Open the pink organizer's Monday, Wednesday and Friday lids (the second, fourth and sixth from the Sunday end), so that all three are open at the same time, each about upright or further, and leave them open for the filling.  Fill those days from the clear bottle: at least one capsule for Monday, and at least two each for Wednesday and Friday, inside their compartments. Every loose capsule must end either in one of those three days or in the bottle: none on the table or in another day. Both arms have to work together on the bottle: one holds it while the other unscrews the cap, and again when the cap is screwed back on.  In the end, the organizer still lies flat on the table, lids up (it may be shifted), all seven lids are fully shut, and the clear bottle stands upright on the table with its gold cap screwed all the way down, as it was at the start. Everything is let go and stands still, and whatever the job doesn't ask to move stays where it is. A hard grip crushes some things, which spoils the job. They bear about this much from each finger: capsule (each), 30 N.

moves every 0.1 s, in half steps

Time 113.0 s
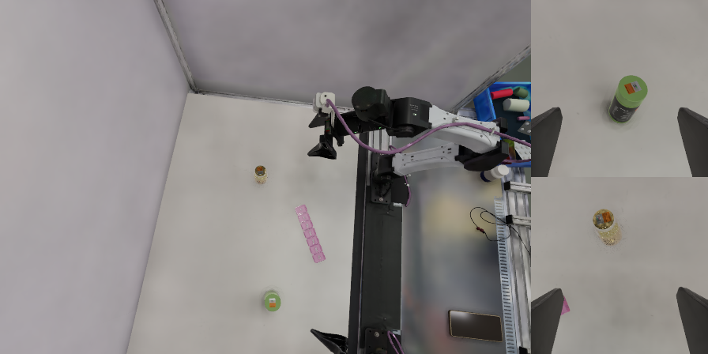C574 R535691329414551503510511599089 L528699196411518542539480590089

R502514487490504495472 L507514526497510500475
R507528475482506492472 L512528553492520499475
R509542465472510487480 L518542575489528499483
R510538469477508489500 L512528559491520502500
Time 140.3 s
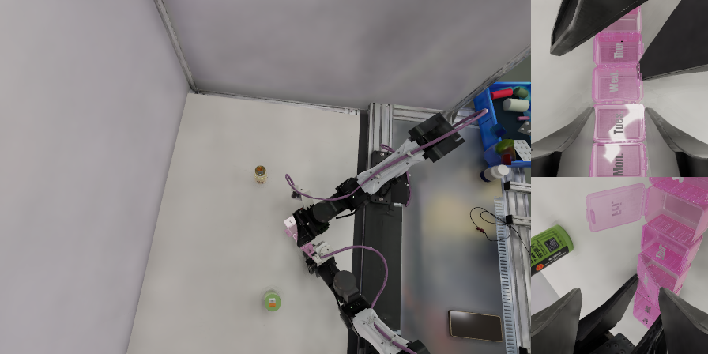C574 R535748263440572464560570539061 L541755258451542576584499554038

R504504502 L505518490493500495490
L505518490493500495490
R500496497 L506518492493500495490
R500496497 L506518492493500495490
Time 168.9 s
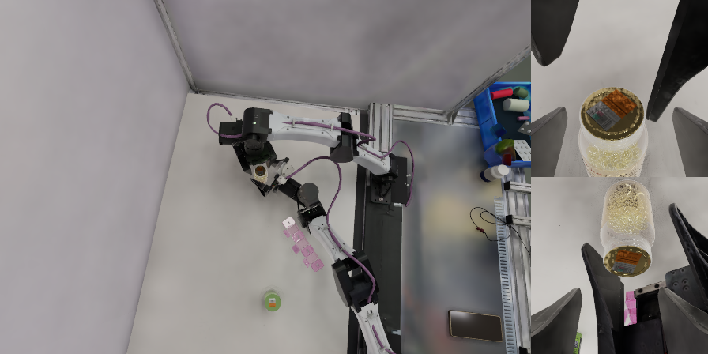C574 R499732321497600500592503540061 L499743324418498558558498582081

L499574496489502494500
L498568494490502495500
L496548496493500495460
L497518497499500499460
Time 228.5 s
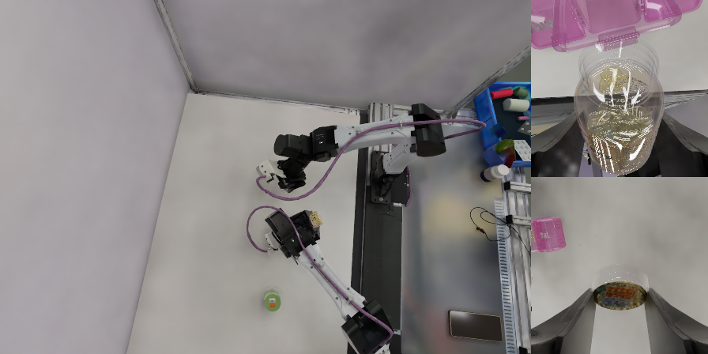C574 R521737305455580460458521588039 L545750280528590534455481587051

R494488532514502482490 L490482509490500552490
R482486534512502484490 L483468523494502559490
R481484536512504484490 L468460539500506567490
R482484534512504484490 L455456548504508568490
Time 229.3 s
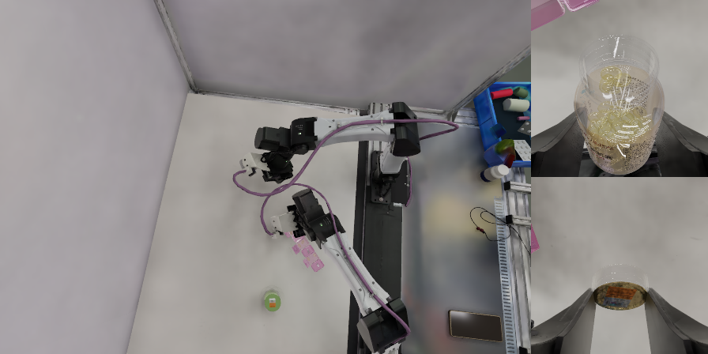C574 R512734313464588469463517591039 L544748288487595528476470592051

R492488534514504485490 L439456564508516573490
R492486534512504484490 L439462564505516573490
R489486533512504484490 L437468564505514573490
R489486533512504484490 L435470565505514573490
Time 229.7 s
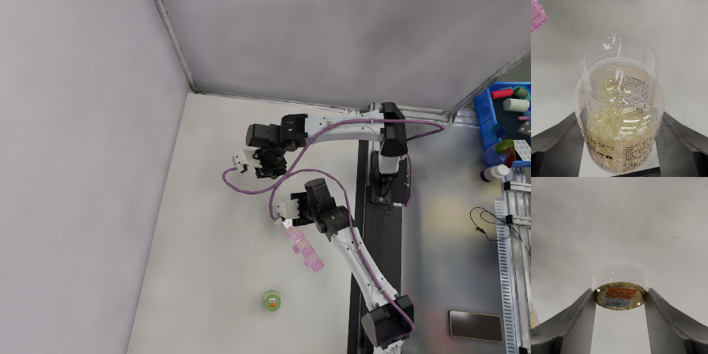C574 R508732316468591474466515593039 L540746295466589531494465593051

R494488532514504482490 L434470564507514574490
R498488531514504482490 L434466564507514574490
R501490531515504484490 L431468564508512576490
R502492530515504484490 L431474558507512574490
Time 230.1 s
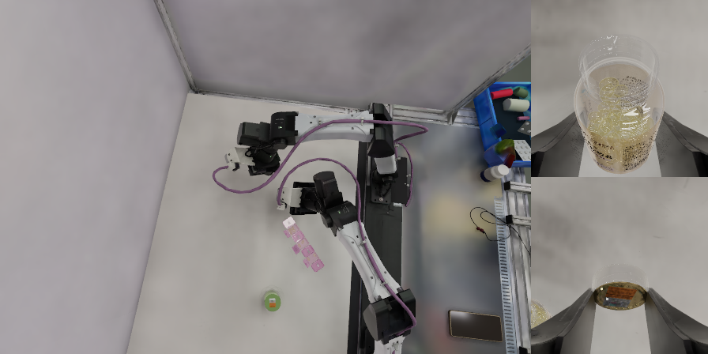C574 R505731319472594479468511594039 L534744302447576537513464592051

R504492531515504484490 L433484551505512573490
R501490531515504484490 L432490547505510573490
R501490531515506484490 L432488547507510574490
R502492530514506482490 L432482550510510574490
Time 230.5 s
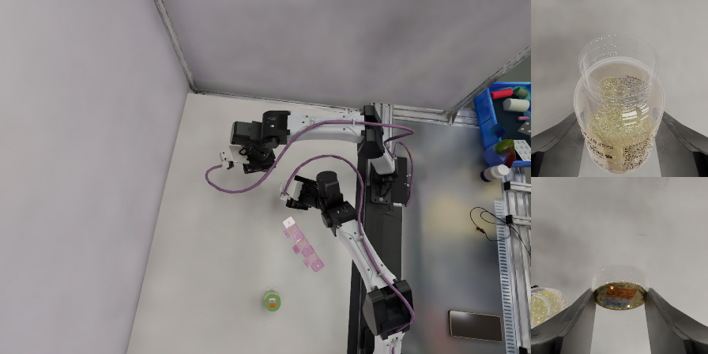C574 R502731322475596485470507595039 L528749307433561542531471591051

R507492529514506482490 L433476551510510574490
R508494527514506482490 L435470550512510574490
R513494526515508484490 L436466548514508573490
R511494525515508484490 L439464546514508573490
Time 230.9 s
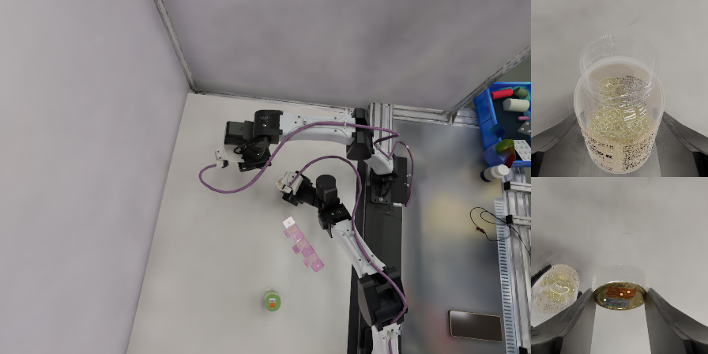C574 R500731325479597491472503596039 L521753313424541550547482586051

R513494523515508484490 L439460543515508572490
R509496522515510484490 L441460539515508572490
R513496521515510484490 L441470530513506563490
R513496521515510484490 L444478528512504559490
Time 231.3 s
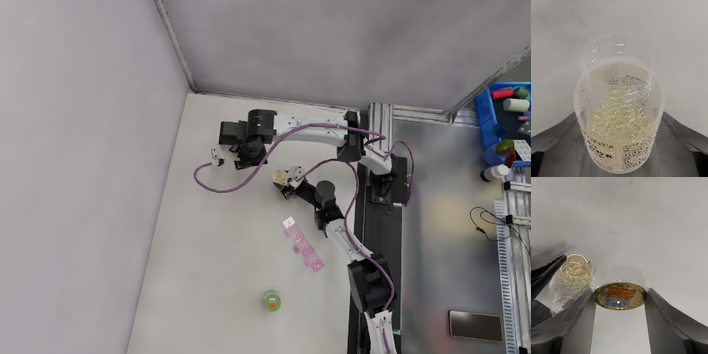C574 R497731327482598497474499597039 L516753320421517559559494581051

R537498505511508477490 L448488522510500542490
R555500489507506472490 L448498514507496529490
R559500485506504473490 L457500503505494517490
R560500477504502475490 L466500495502494509490
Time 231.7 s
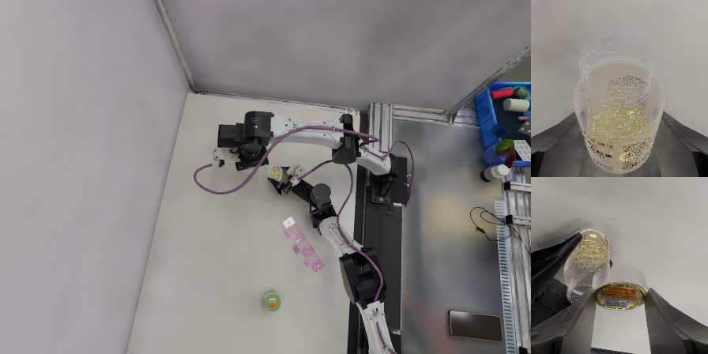C574 R500732327489599499476498597039 L512754324420504560560499580051

R557502477503502476490 L474500491501494507490
R557500479503502479490 L478498490501494504490
R549492483503502482490 L478498490501494504490
R543486486502502487490 L478500490501494504490
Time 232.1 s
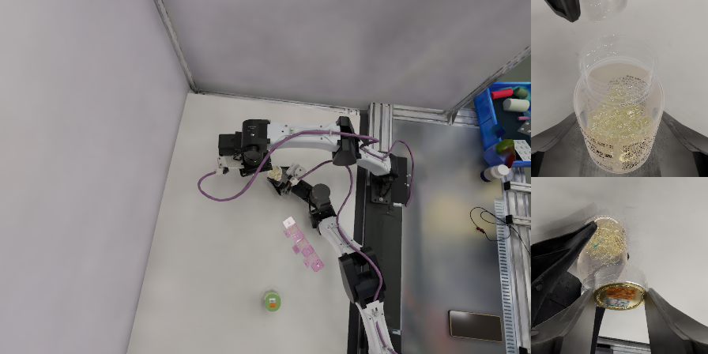C574 R505736324498600499476501597039 L511754324421504561561499579051

R538476488503502495490 L478500490501494504490
R539478487503502495490 L481500490501494504490
R533474486 L484500490500494503490
R523476487 L488498492
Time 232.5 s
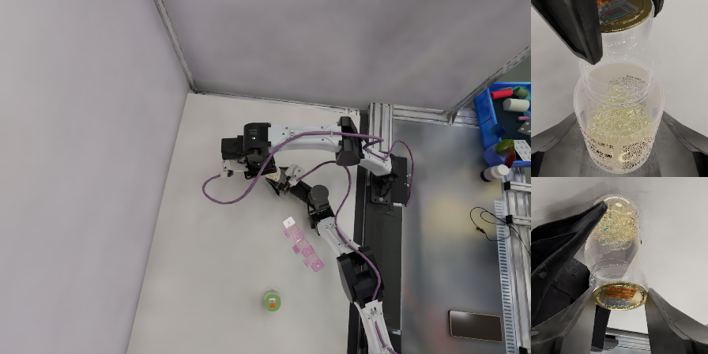C574 R509737322504600499476502597039 L510754324420502560560500580051

R518474490 L492500494
R510474494504502504490 L496500496
R507470496502502506490
R507470499502502506490
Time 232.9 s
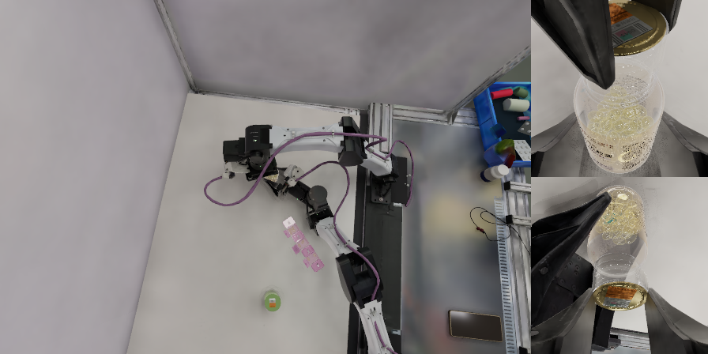C574 R510738322504600499477502597039 L509754323420502560560500580051

R507470499
R507470499
R508472501
R510476499 L504500502
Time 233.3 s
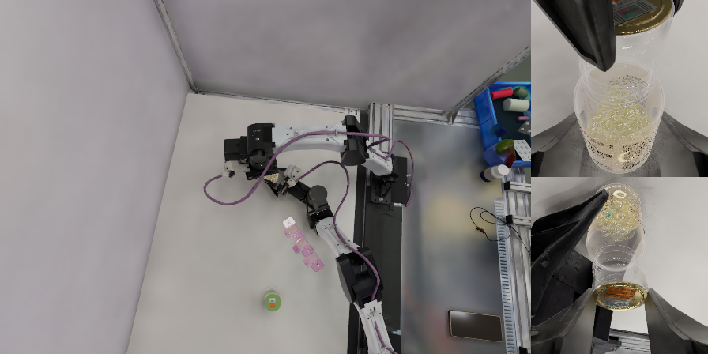C574 R510735321500600499477501597039 L508754323419502559559501581051

R510488499 L505500503
R508498501 L505500503
R508506501502500493490 L505500503
R506506500 L503500503
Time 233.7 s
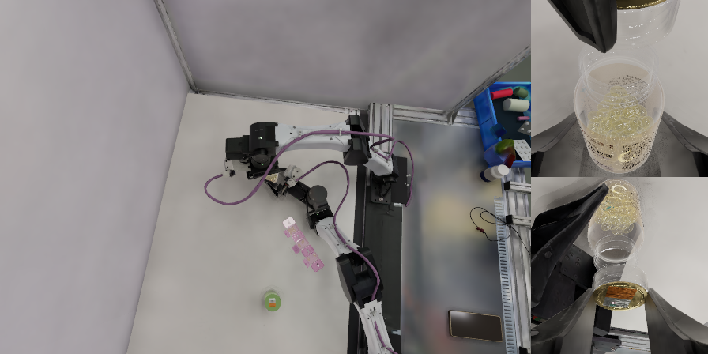C574 R511733321500600500477500597039 L508754323419502559559501581051

R506506500
R500506500
R497506500
R494506500
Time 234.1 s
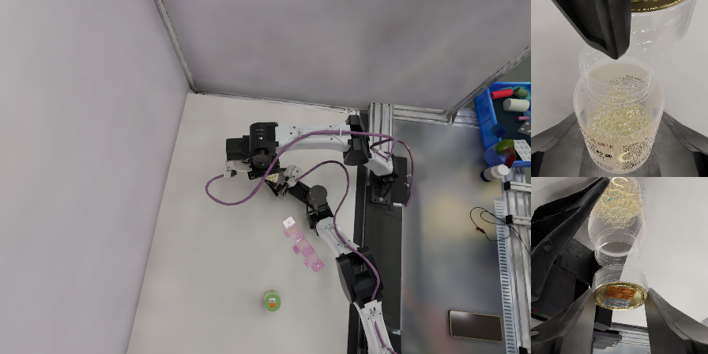C574 R512733321501600501477500597039 L508754323419502558559501581051

R494508500
R494510500
R497512500
R497508500
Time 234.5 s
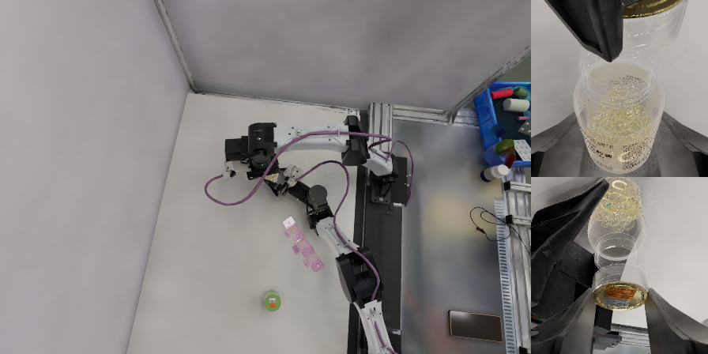C574 R511734321502600501477500597039 L508754323419502558559501581051

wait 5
R500506500
R500514500
R500522497
R501528499499500501490
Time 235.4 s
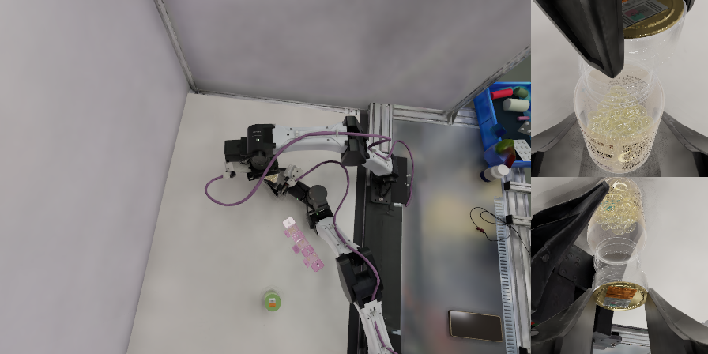C574 R511736321503600501477500597039 L508754323419502558558501581051

R500522497
R496516498
R500512500
R501510501
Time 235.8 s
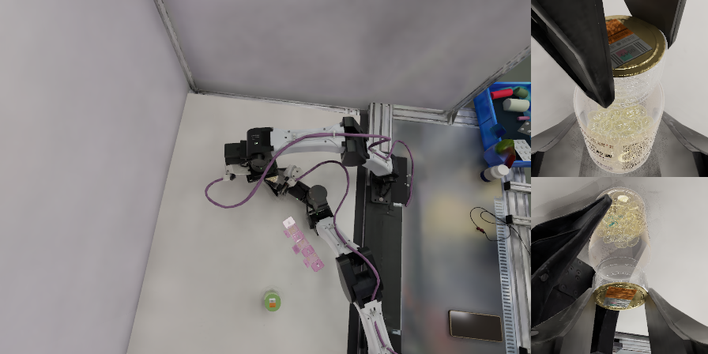C574 R511740321503600500477501597039 L508754323419502558559501581051

R501510501
R501510501
R501508501
R503506500
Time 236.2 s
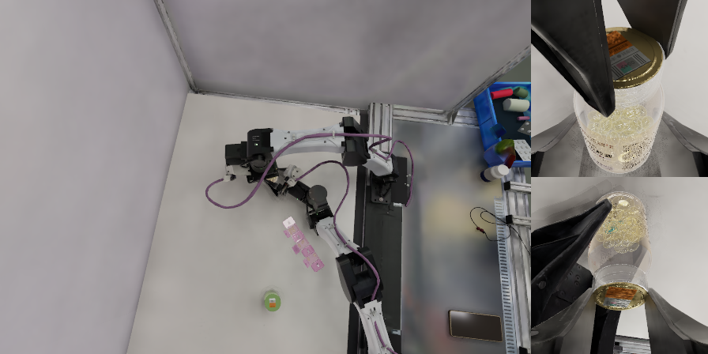C574 R511741321503600500477500597039 L508754323419502558558501581051

R504506502
R504506502
R504506502
R504506502500536503490
R504506502500572503490
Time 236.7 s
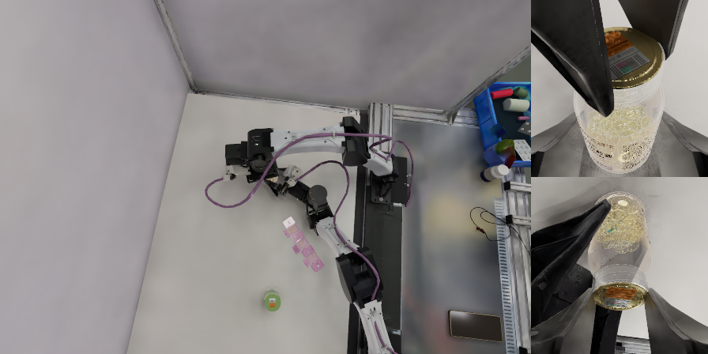C574 R511741321502600501482499598039 L508754323419502558558500581051

R504506502500612503490
R504506499497636503490
R504506499496652501490
R503506497496660501490
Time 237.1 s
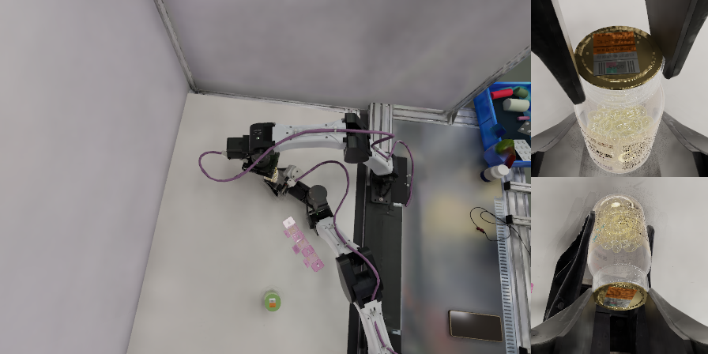C574 R510741321501600501540499592039 L508754323419502558558500581051

R503506497496646501490
R504506496496630501490
R502506496497606500490
R503506497497590500490
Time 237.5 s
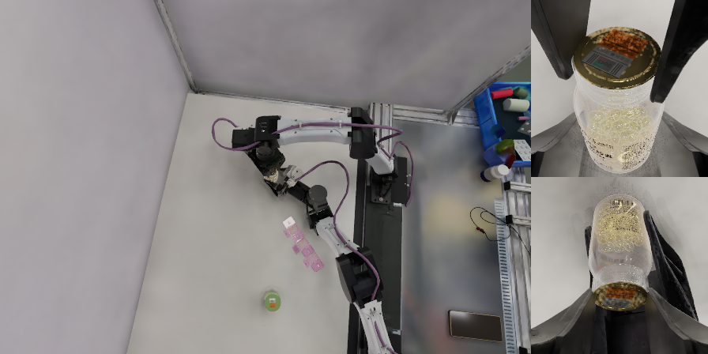C574 R510741321500600500584500555039 L508754323419502558558500581051

R501506499497572500490
R503506500497560500490
R503506500497542500490
R503506500497530500490
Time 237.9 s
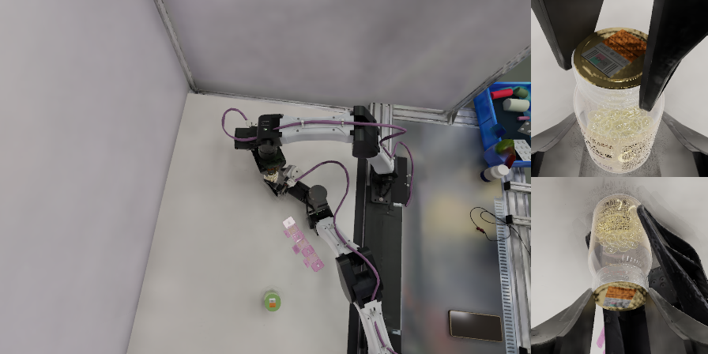C574 R510741321501600500593499536039 L508754323419503558558500581051

R500500500500500500490
R500500500500500500490
hold
hold
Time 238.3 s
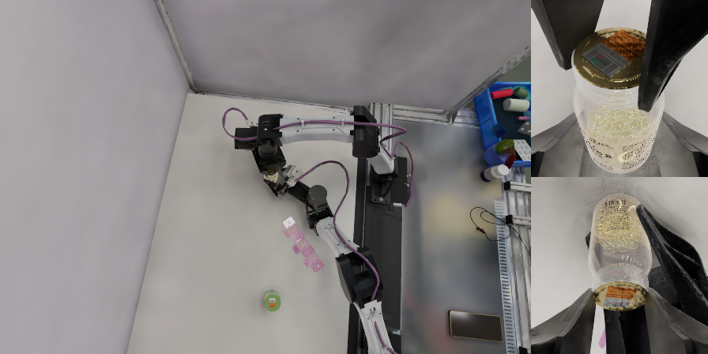C574 R510741321501600501594499535039 L508754323419503558558500581051

R497500500500500500525 L500498500500500500530
R497500500500500500525 L500500500500500500530
R499500501500500500523 L500500500500500500528
L501496501
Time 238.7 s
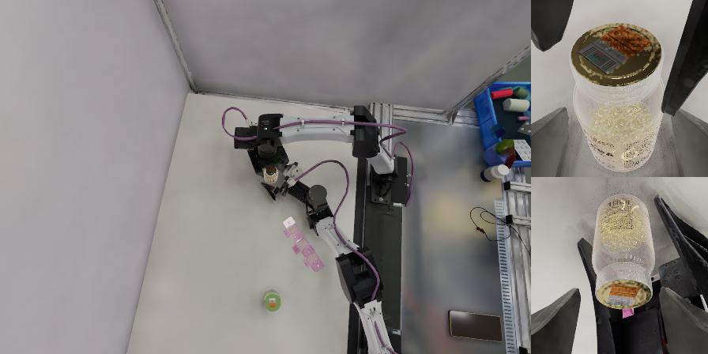C574 R509740321500600501594500535063 L508754323419503558558503581079

R503504500 L501494501507500499500
R503504500 L501494501507500499500
R503504500 L500494500507500499500
R503504500 L500494500
L501494501
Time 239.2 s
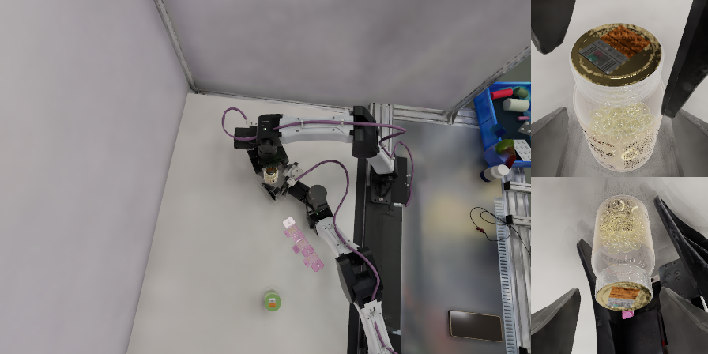C574 R509741321500600501594500535063 L508754323419503558558502581079

R503482500 L506474498
R503462500 L510456494
R504446496500500503500 L531452475
R508440491 L555438462
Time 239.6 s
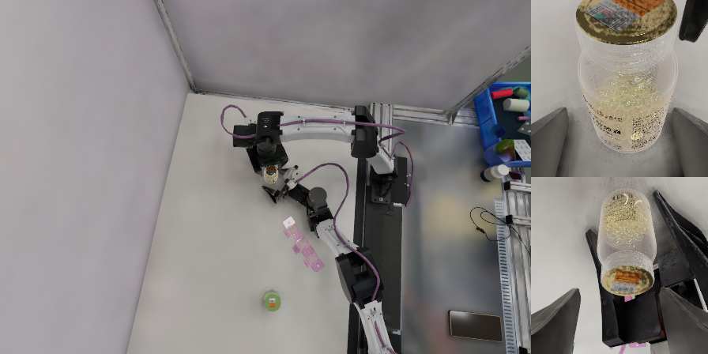C574 R509737321499600501594500535063 L510758319419507558558503581079

R513456491 L554416471508500503500
R524466463497506508500 L560406477511500504500
R529478439495510518500 L560406477512502505500
R534482424494514524500 L555418465511500504500
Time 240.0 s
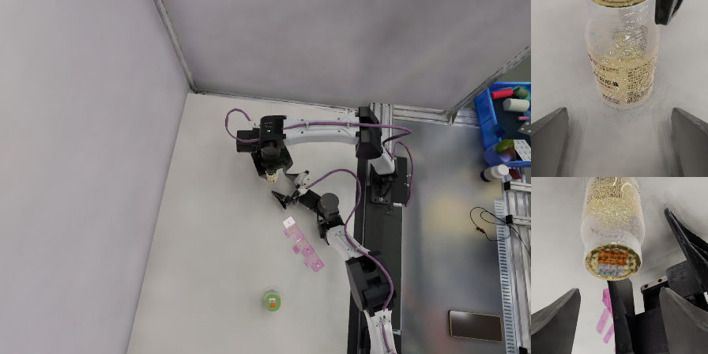C574 R514737316502600500594498534063 L519755314420508559560504580079

R517472429494514532500 L551416452508502501500
R494470444492514536500 L549412444506506498500
R488482457494514532500 L550412432502510493500
R487488474494512524500 L537416457507510496500
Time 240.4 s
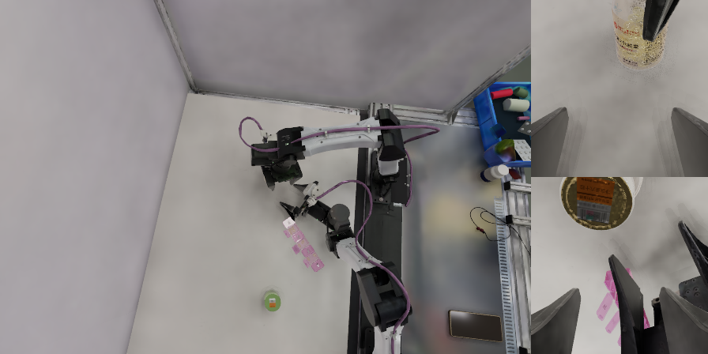C574 R518736307493600499595507530063 L525750303421512560561505579079

R492490470494510521460 L539424460505514493460
R494488466493508522460 L545444455498516491460
R502488460493508525460 L557462431488520487460
R499482469493506522476 L544460453494516490460
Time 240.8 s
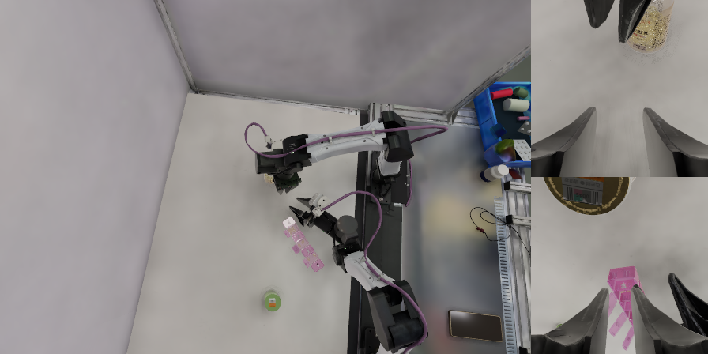C574 R519738303489599498596511527013 L530745294425517564565504576027

R496482469494508524481 L543456452495518488463
R492486470494510524495 L540464446492518488482
R499496463493510522500 L547480421485520486500
R499492472494508521500 L533476441489514491500
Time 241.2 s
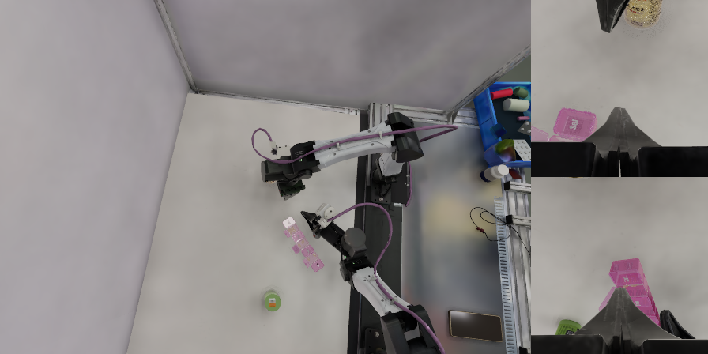C574 R521740298485599497596516525000 L536741285431523569571503570000

R495490473494508521500 L525474441492514491500
R492490473494508524500 L518484430491514490500
R498494467494508524500 L519498406485516486500
R496490474496508522500 L510492427489510491500
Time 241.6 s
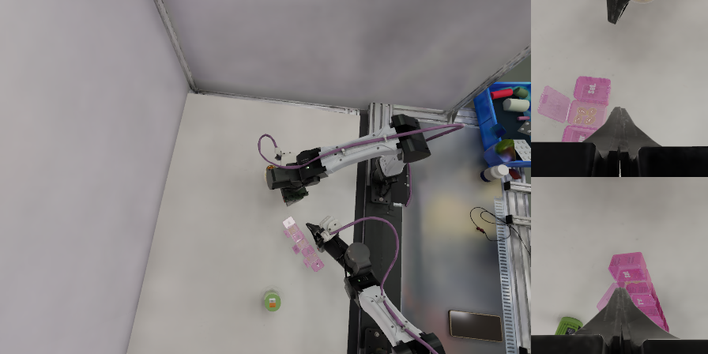C574 R523742293481598495595520522000 L539739275437529572575502566000

R493490477496508522500 L507486432492510491500
R490492477497510524500 L507496430491512492500
R495500473497510524500 L504508405486514491500
R494496478497508521500 L500504425489510494500
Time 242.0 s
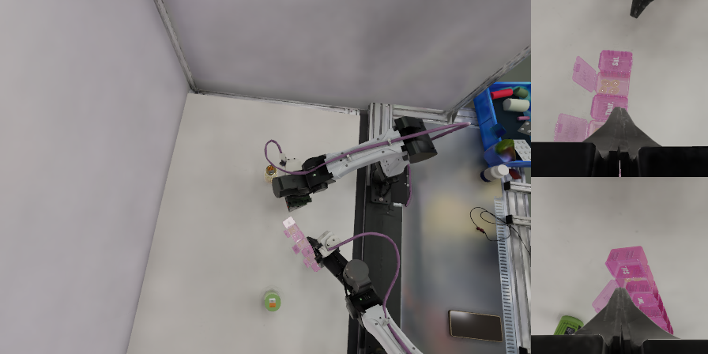C574 R525745289476597495595524520000 L538738263440533573577500564000

R491494478496508522500 L502498429492512494500
R489492478497510524500 L506502428489514494500
R495498473497510524500 L506512407485516492500
R493492477497508521500 L505506427488512495500
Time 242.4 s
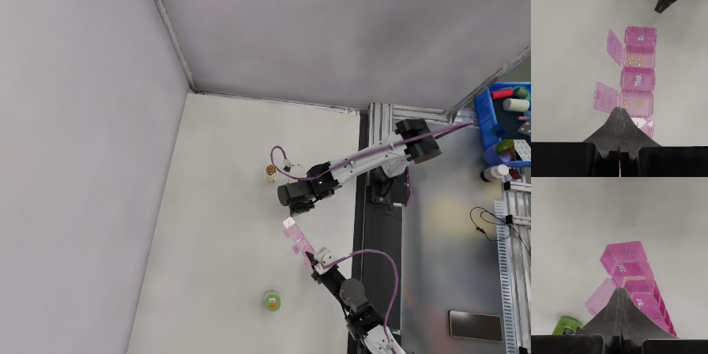C574 R527747285473596495594528518000 L536737252443536573578499562000

R487494488496508520500 L509508431488516495500
R480494496496508520500 L513518433486518493500
R483498499496506517500 L512526423485518492500
R487496498498504515500 L507520427486514493500
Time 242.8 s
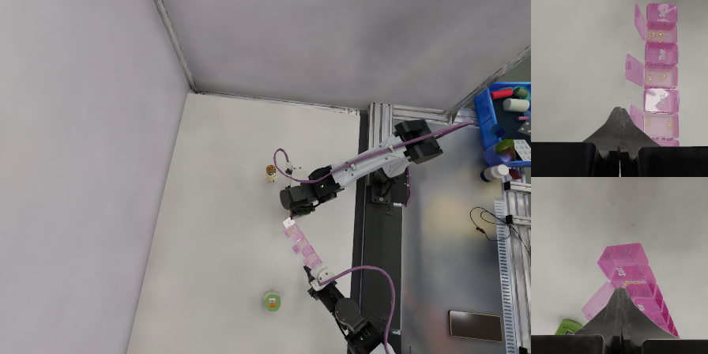C574 R526750284470595495594530516000 L535737242446540574580498560000

R486496496498504515500 L509524462490516495500
R489498496499502514500 L508532488490516495500
R490498498498502513500 L506540500490514495500
R489496499498502513500 L501536504492510497500
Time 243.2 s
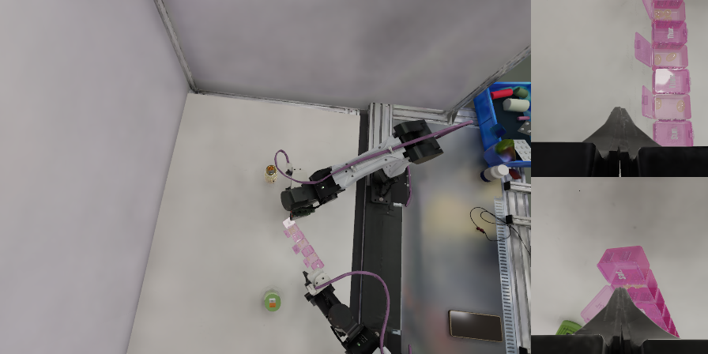C574 R526751283468595495593532515000 L535741239450545574582497557000

R489496499499502511500 L495520507497508503500
R490498498499502511500 L491506511501506504500
R492498499499502511500 L488502511502506506500
R493500498498502510500 L487502509502504506500
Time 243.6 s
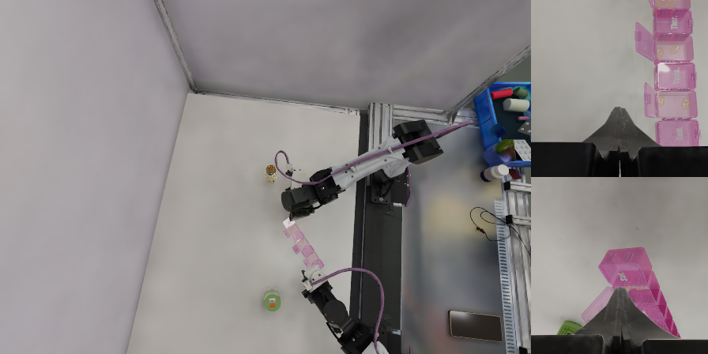C574 R526752283467594494593533515000 L534745240452548574583497556000

R493500501499502508500 L487496509502504506500
R492496499499502508500 L491490508504504507500
R493496501499502508500 L493486507504504507500
R493496501499502508500 L493484507504504507500
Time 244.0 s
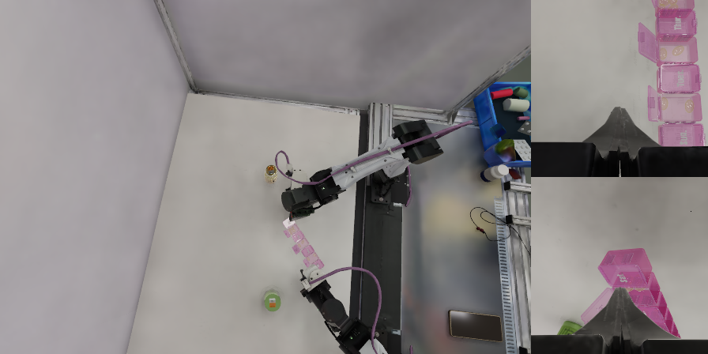C574 R526752283467594494593534515000 L533746240452547574583497556000

R493496501499502508500 L494486505502504506500
R493496501499502508500 L496488504502504506500
R496494501501502507500 L496488504502504506500
R494490500500502506500 L496490504501504504500
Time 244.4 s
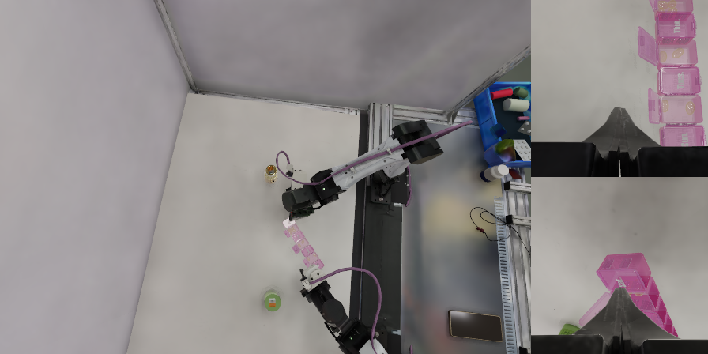C574 R526753283465594495593535514000 L533745241452546575584498554000

R494488500 L497492503
R494488500 L499494501
R497492500 L500494503
L500494503
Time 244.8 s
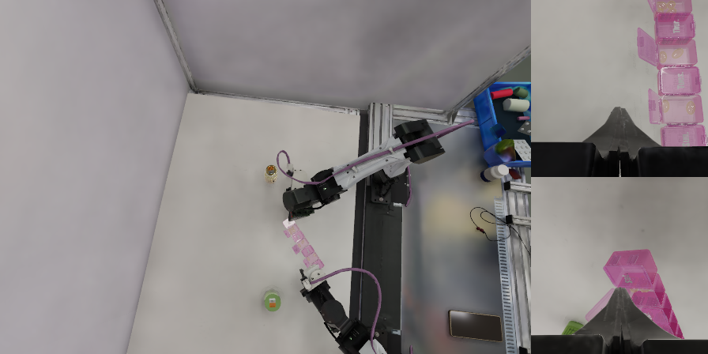C574 R525751283463593495592537513000 L533745241453546575585499553000

L499494501
L499494501
L499494501
hold
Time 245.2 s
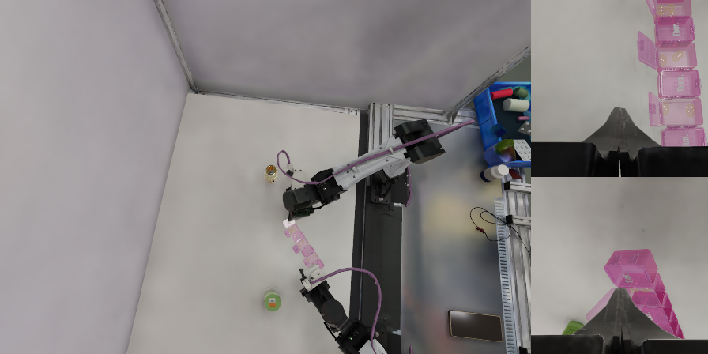C574 R525751283463593495592537513000 L532744241453545576585499553000

hold
hold
hold
hold
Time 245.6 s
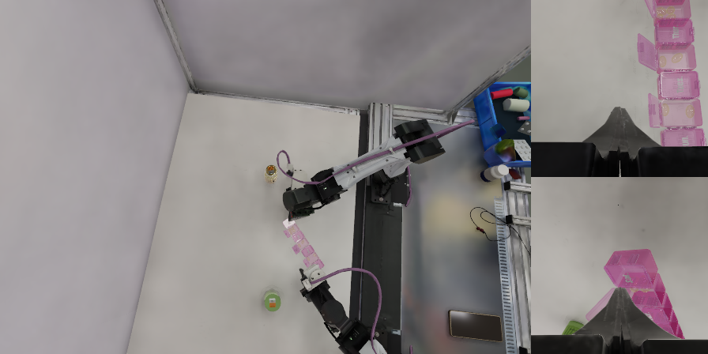C574 R525751283463593495592537513000 L532744241453545576585499553000

L501504499
L501504499
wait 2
R503512503500498500500 L498514504
R505526506 L497526508500498500500
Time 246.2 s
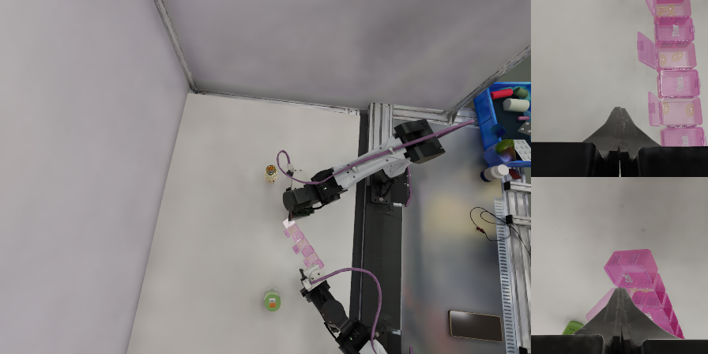C574 R525752283463593495592537513000 L533744241453546575585499553000

R505538506 L496538511
R504548504 L495544515
R497544500 L495530510
R495544497 L498516507505496503500
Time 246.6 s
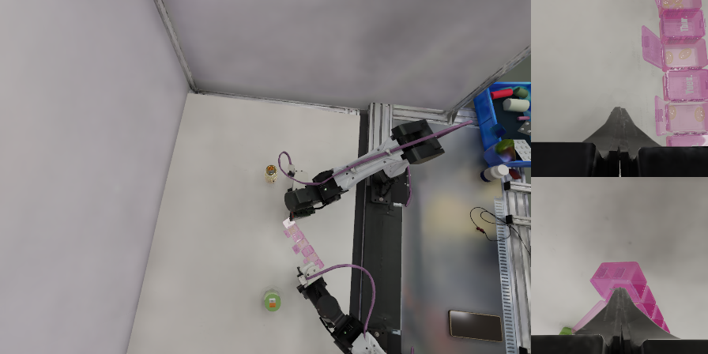C574 R526756283463593494592538513000 L531749242453547575585499553000

R496534498 L503506503505496503500
R500526500 L506508500
R505522503503496495500 L509516498
R508518503502496493500 L512520495
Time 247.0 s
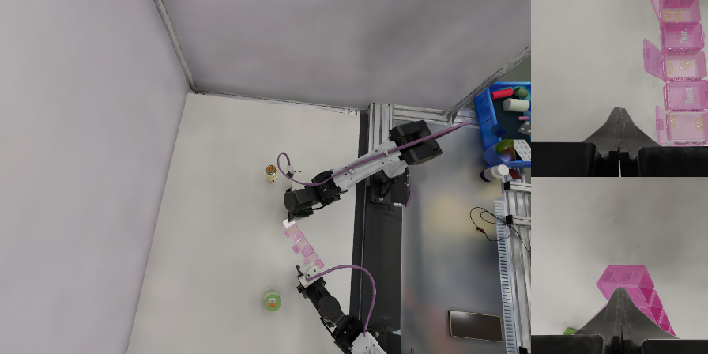C574 R525756283461592494591540513000 L531748243452544576584499554000

R508518503502496493500 L524518503
R508520503502496493500 L532512512
R510520502502496493500 L534500521
R510520502502496493500 L533492522
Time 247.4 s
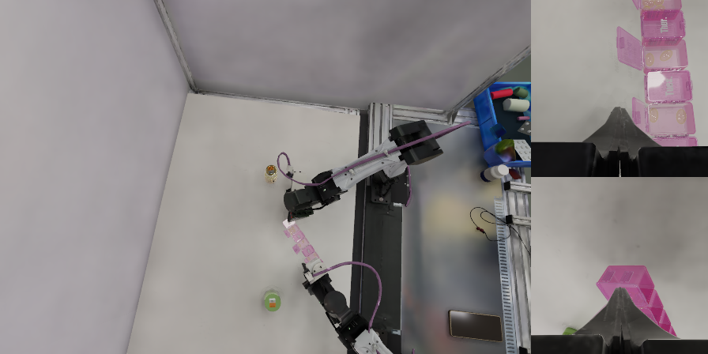C574 R525756282461592494591540513000 L536750246453545576585499553000

R508518503502496493500 L530490516
R508518503502498493500 L533490516
R508518503502498493500 L535492512
R508518503503498495500 L538496509
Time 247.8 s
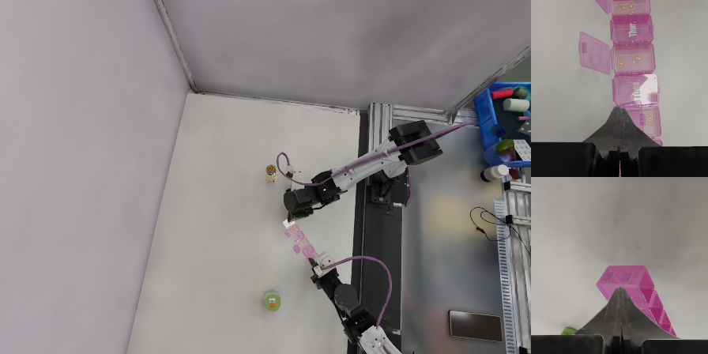C574 R525756282461592493591540514000 L542750250453545576585499553000

R508518503503498495500 L532510503
R508518503503500495500 L526518499
R508518503502500493500 L512528495
R508518503502500493500 L502536496
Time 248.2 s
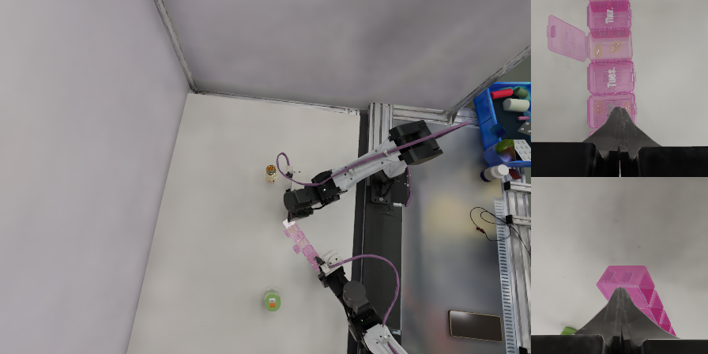C574 R525756282461592493591540514000 L547753250453545576585499553000

R508518503502500493500 L496536496
R510518502502500493500 L496528498
R508518503502500493500 L501528492
R508518503502500493500 L504528486492500497500
